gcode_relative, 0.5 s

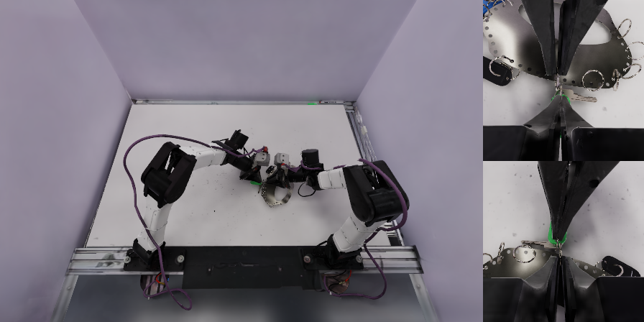R 291 -105 39, 15 92 -37, 99 -16 0, 2. L 295 -68 35, -26 -81 -52, -97 20 16, 2. Camera -110 11 854, 52 -1 -86, -1 -100 0

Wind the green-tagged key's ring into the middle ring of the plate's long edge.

T1 G91 G1 X1.5 Y-0.5 Z0.2 A0.0 B0.0 C0.0 S0.0
T2 G91 G1 X1.1 Y0.0 Z0.0 A0.0 B0.0 C0.0 S0.0
